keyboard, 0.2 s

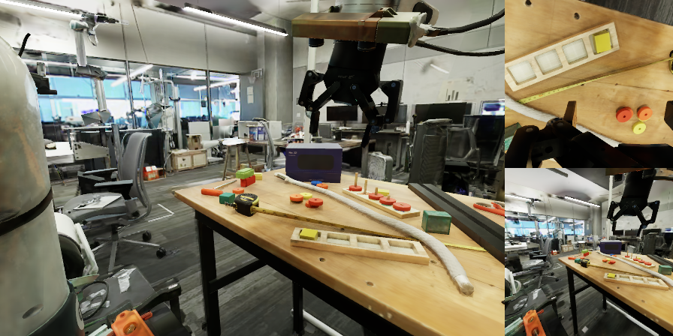R 142 41 422, -10 97 24, -78 -22 59, 82. Camera 232, 0 20 98, 100 2 0

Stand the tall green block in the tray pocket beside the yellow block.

> d12 f4 w2 k1 e3 j1
